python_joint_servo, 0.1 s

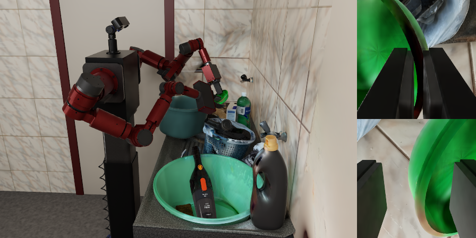R joints 145 -111 54 81 12 -69 60, 543 -43 354, 68 61 -40, -22 69 69, 34. L joints -162 -116 139 -59 -29 93 131, 549 46 390, 42 -26 -87, 26 95 -16, 4. Camera 490 -1494 791, -10 93 -34, 99 10 0
right.servo_j([2.537, -1.943, 0.943, 1.417, 0.213, -1.206, 1.039])
right.gripper.move(0.034)
left.servo_j([-2.821, -2.018, 2.424, -1.038, -0.511, 1.626, 2.284])
left.gripper.move(0.004)

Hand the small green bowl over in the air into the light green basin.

right.servo_j([2.541, -1.944, 0.943, 1.411, 0.215, -1.205, 1.042])
right.gripper.move(0.000)
left.servo_j([-2.820, -2.019, 2.424, -1.038, -0.511, 1.626, 2.282])
left.gripper.move(0.000)
